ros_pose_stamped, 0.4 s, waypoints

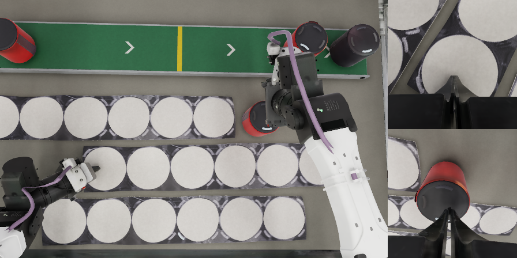R 418 -218 126, 30 3 -95, 11 -99 1, 5. L 284 206 21, 43 -72 -54, -86 -51 0, 0. Camera 303 -12 878, 10 -3 -99, 1 -100 3
right_pose: {position: {x: 0.4176, y: -0.2183, z: 0.1261}, orientation: {x: -0.987, y: -0.056, z: -0.151, w: 0.005}}
right_gripper: {position: 0.0047}
left_pose: {position: {x: 0.2843, y: 0.2064, z: 0.0207}, orientation: {x: 0.763, y: -0.436, z: 0.416, w: 0.235}}
left_gripper: {position: 0.0000}

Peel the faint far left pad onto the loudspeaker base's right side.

right_pose: {position: {x: 0.4195, y: -0.2328, z: 0.1388}, orientation: {x: -0.986, y: -0.011, z: -0.168, w: 0.002}}
right_gripper: {position: 0.0000}
left_pose: {position: {x: 0.2813, y: 0.2092, z: 0.0133}, orientation: {x: 0.775, y: -0.430, z: 0.403, w: 0.229}}
